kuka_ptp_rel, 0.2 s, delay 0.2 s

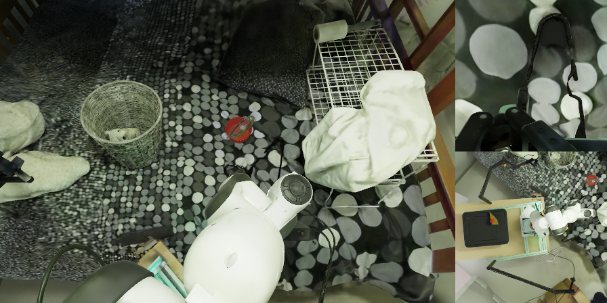R joints 21 1 -10 -152 13 160 -46, 441 82 157, 9 9 -99, -69 72 0, 72. Camera 183 31 1011, 32 32 -89, 71 -71 0

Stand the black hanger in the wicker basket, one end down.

PTP_REL {A1 -0.12, A2 0.38, A3 0.06, A4 -0.68, A5 1.23, A6 0.99, A7 -1.30}
GRIP(71.9)
